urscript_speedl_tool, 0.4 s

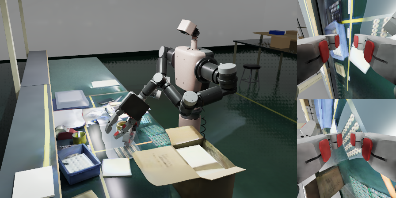R -135 822 1473, -26 57 -78, 18 82 54, 30. L -212 724 1402, -65 73 -23, 69 69 23, 50. Camera 865, 0 34 94, 100 0 0

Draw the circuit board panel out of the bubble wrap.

speedl(in_tool([-0.005, 0.008, 0.014, 0.00, 0.00, -0.01]), a=5) # right
rq_move(183) # right
speedl(in_tool([0.000, 0.000, 0.000, 0.00, 0.00, 0.00]), a=5) # left
rq_move(136) # left
